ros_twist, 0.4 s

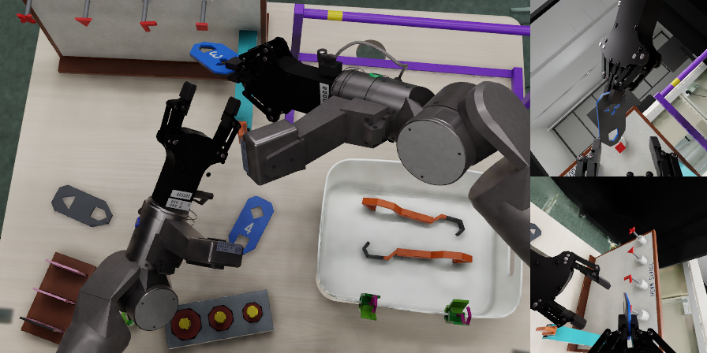R 444 65 307, 39 81 -44, 64 10 76, 5. L 428 96 248, 85 -32 42, 3 -76 -65, 58. Camera 124 9 975, 28 2 -96, 7 -100 0

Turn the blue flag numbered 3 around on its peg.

right_twist: {linear: {x: -0.002, y: 0.042, z: -0.011}, angular: {x: -0.28, y: -0.44, z: 0.46}}
right_gripper: {position: 0.000}
left_twist: {linear: {x: -0.022, y: 0.066, z: 0.003}, angular: {x: 0.19, y: 0.21, z: -0.09}}
left_gripper: {position: 0.059}
